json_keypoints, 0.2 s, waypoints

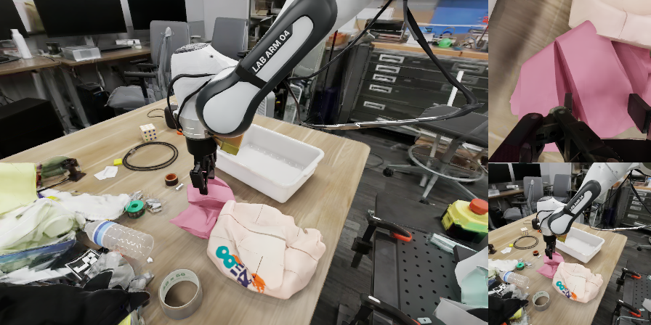R 647 51 119, 0 -2 -100, -32 95 -2, 56. Camera 330 436 540, 38 -72 -58, -87 -48 2
{"arm": {"points": [647.1, 53.8, 238.9, 659.2, 15.6, 119.6, 634.5, 87.4, 118.2]}}

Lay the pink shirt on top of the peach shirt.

{"arm": {"points": [641.3, 53.8, 322.4, 653.7, 18.3, 202.4, 628.9, 89.6, 202.4]}}
